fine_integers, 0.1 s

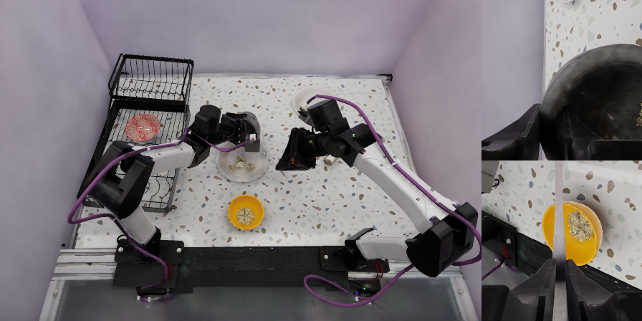R 206 -69 204, 26 60 -76, 7 -80 -60, 10. L 392 33 158, 57 -76 -31, -52 -4 -85, 17. Camera -195 32 942, 49 1 -87, 4 -100 1
20589,-6916,20378,-24661,244,-3516,1012,39215,3264,15819,-12807,20978,-17694,1683

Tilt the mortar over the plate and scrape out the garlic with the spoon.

22270,-5941,21154,-24256,421,-4505,0,39920,2875,18646,-11843,20012,-18753,0
